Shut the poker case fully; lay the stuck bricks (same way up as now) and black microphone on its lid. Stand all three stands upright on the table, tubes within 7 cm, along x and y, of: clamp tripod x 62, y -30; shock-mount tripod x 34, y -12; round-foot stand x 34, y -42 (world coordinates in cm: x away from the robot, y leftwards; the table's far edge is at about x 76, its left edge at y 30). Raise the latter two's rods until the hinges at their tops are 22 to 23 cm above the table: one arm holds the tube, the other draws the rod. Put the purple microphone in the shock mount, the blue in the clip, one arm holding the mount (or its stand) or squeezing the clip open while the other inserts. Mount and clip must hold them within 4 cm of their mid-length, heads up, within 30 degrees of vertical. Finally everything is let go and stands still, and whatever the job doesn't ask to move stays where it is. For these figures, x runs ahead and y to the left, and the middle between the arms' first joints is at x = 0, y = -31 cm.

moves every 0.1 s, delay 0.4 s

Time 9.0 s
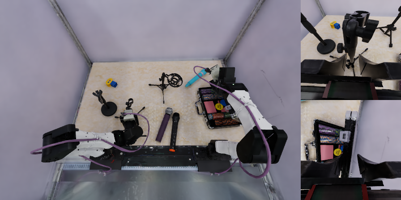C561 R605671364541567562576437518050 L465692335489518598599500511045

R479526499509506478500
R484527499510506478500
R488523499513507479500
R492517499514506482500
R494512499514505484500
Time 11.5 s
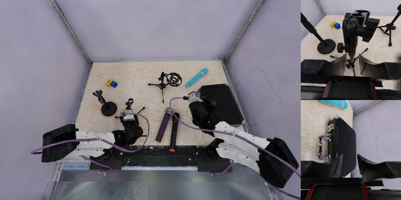C561 R586681345543532585557418502051 L465692335489518598599500511045

R469522474483509521500
R465515476484513522500
R464514476484515523500
R465513473484517523500
R467512471484518524500
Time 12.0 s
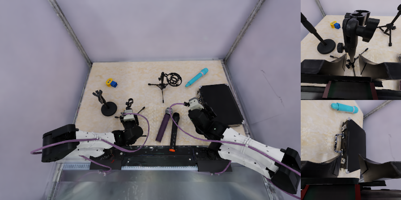C561 R575686336527547584574434513058 L465692335489518598599500511045

R466510470484518523500
R466511469483518522500
R467511468482518520500
R467510467482518520500
R467509466482518519500
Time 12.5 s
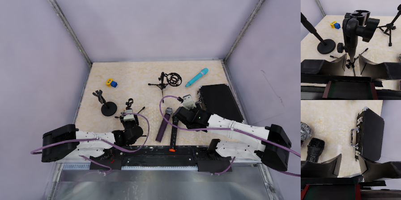C561 R559689330525569568590458511058 L465692335489518598599500511045

R469508467483517517500
R477506472486514513500
R481505475488512510500
R485504478489511509500
R485503480490509508500
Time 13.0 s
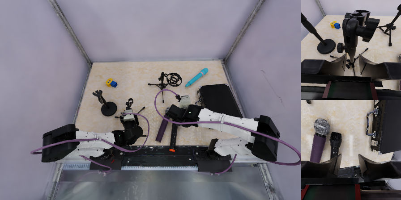C561 R546692321517586549598482498058 L465692335489518598599500511045

R487503482491508506500
R490502484493507505500
R494501487495505503500
R495501488496504502500
R495501488496504502500
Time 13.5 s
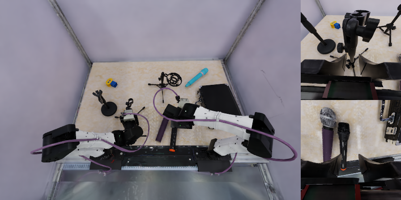C561 R539693316511593536599493488058 L465692335489518598599500511045

R494501488495504502500
R493501488495504503500
R495500490496503502500
R497500491497502501500
R499500493
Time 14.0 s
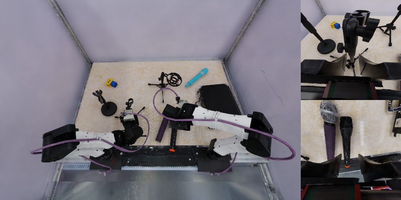C561 R535694313508595531598498483058 L465692335489518598599500511045

R500500494
R500500494
R500500495
R501500495
R502500497
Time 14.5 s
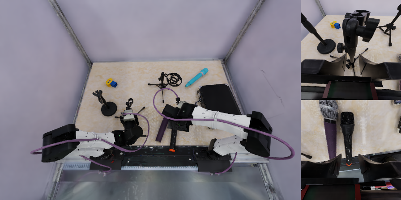C561 R534694312506596529598499481058 L465692335489518598599500511045

R502500498
R502500499
hold
hold
hold
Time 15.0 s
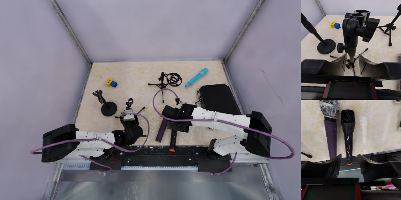C561 R534694311506596528598499480058 L465692335489518598599500511045

hold
R499508504499500500500 L500500500500500500460
R497517508497500500500 L500500500500500500460
R497528512495500501500 L500500500500500500468
R497536515493499502500 L500500500500500500488
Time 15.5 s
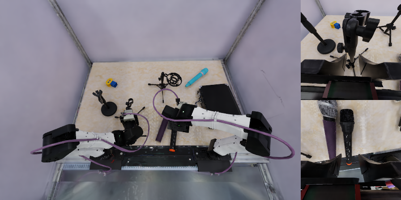C561 R534694311507596528598499480058 L465692335489518598599500511045

R499538513493499502500 L500500500500500500488
R501537509493497502500 L500500500500500500488
R500534506493497503500
R501531505494497503500
R502523503496498503500 L500492500
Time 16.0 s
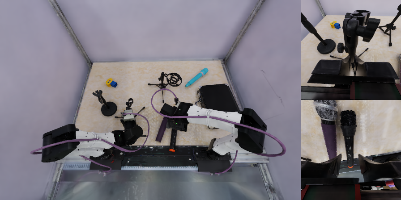C561 R533702314508597522597497478058 L465692335489518598599500511014

R502515501498497502500 L500485500
R503508499499498502500 L500471500
R504506500 L502461501
R506506499 L506461502
R507506499 L506463502
